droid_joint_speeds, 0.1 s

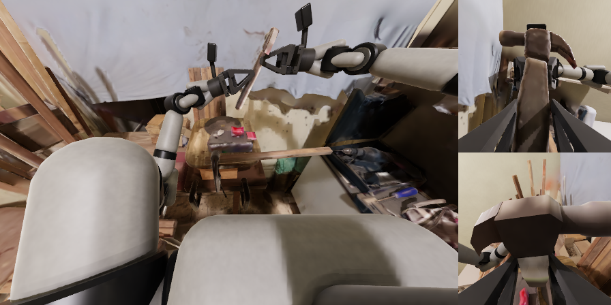R joints -73 60 -56 -97 91 8 -61, 521 -42 510, 5 100 -1, 98 -5 -17, 34. L joints -19 17 0 -120 58 41 -55, 519 -8 477, 2 -94 34, -98 4 18, 41. Torso joints 669. Base. Camera 62 60 585, 71 0 -71, -1 -100 0

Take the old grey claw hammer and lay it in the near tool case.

[-0.03, 0.00, -0.03, -0.05, 0.01, -0.01, 0.11, 1.00, 0.01, -0.01, -0.02, -0.04, 0.00, 0.00, 0.01, 1.00, 0.000, 0.000, 0.000, 0.00]
